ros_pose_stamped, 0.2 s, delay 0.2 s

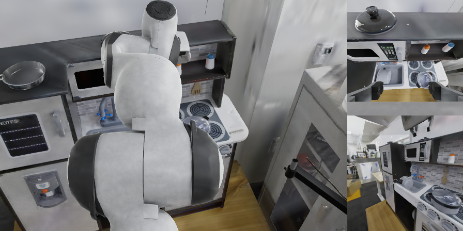R 600 -261 377, 43 -10 -90, -20 -98 2, 77. Camera -194 58 991, 65 -32 -69, -42 -91 2
pose: {position: {x: 0.6005, y: -0.2611, z: 0.3772}, orientation: {x: 0.969, y: -0.096, z: 0.224, w: 0.031}}
gripper: {position: 0.0765}

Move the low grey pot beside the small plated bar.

pose: {position: {x: 0.5949, y: -0.2990, z: 0.3379}, orientation: {x: 0.968, y: -0.105, z: 0.225, w: 0.026}}
gripper: {position: 0.0780}
